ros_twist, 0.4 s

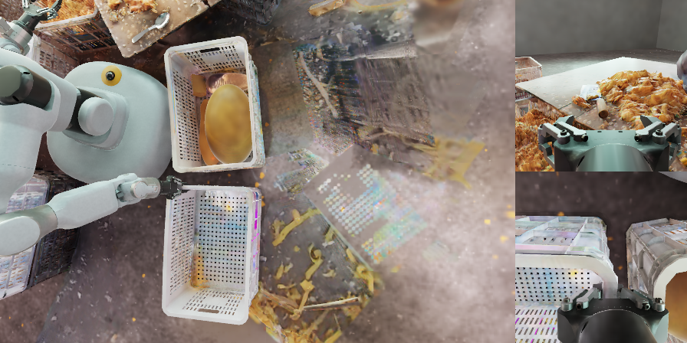R -188 -468 252, 7 -34 -94, 98 22 -1, 16. L 416 201 438, 95 -15 -28, -15 -99 0, 102. Camera -41 -905 1438, -1 14 -99, 26 -96 -14

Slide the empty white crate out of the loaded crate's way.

right_twist: {linear: {x: 0.001, y: -0.002, z: 0.002}, angular: {x: 0.00, y: 0.00, z: 0.00}}
right_gripper: {position: 0.000}
left_twist: {linear: {x: 0.000, y: 0.000, z: 0.000}, angular: {x: 0.00, y: 0.00, z: 0.00}}
left_gripper: {position: 0.102}
